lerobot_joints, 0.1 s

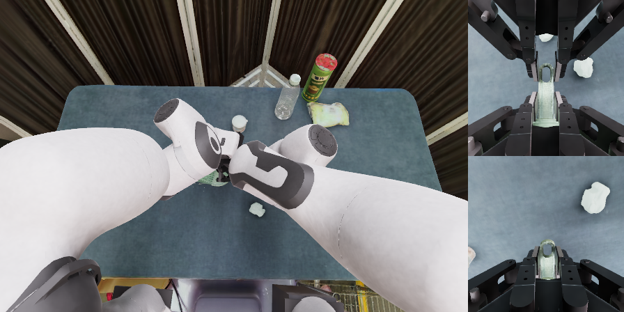R joints 20 0 5 -152 48 158 37, 402 -51 110, 7 34 -94, -98 19 -1, 19. L joints -25 8 1 -142 -56 144 79, 411 -5 106, -9 -49 -87, -98 18 0, 21. Camera 160 -1 851, 37 1 -93, 7 -100 1
{"right_j1.pos": 20.0, "right_j2.pos": 0.3, "right_j3.pos": 5.4, "right_j4.pos": -152.4, "right_j5.pos": 48.1, "right_j6.pos": 158.4, "right_j7.pos": 36.9, "right_grip.pos": 23, "left_j1.pos": -25.2, "left_j2.pos": 8.0, "left_j3.pos": 0.9, "left_j4.pos": -142.1, "left_j5.pos": -56.2, "left_j6.pos": 144.1, "left_j7.pos": 79.0, "left_grip.pos": 25}

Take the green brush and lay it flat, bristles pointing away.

{"right_j1.pos": 19.8, "right_j2.pos": 0.1, "right_j3.pos": 5.2, "right_j4.pos": -152.5, "right_j5.pos": 47.5, "right_j6.pos": 157.8, "right_j7.pos": 37.2, "right_grip.pos": 55, "left_j1.pos": -25.2, "left_j2.pos": 7.9, "left_j3.pos": 0.9, "left_j4.pos": -142.1, "left_j5.pos": -56.2, "left_j6.pos": 144.1, "left_j7.pos": 79.0, "left_grip.pos": 0}
